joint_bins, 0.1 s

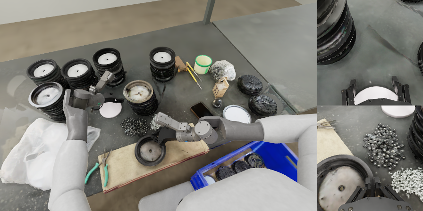R joints 65 51 -91 -118 74 26 -13, 395 26 35, 42 68 -60, 85 -53 0, 9. L joints -61 23 40 -50 -12 44 -49, 674 152 29, 48 -48 -73, -70 -71 0, 72. Camera 129 86 714, 52 -17 -84, -31 -95 0

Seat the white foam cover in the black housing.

128 128 128 128 128 128 128 0 129 128 128 129 128 126 128 255
